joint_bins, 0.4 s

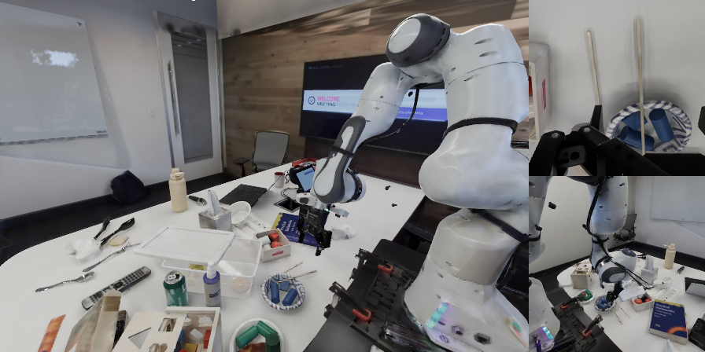R joints -48 30 27 -152 -8 174 -90, 378 -57 130, 1 22 -97, -96 29 5, 88. Camera 78 553 654, 62 -71 -34, -75 -67 3

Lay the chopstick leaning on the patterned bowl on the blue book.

124 133 128 126 126 134 119 255
